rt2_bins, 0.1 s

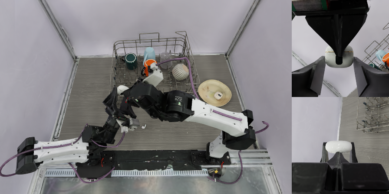R 178 99 391, 78 50 -37, 10 -69 -72, 0. L 186 122 372, 73 -45 51, 10 -67 -74, 54. Camera -172 10 941, 51 2 -86, -1 -100 -3

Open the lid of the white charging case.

0 128 128 128 128 128 128 255 128 129 129 128 128 128 131
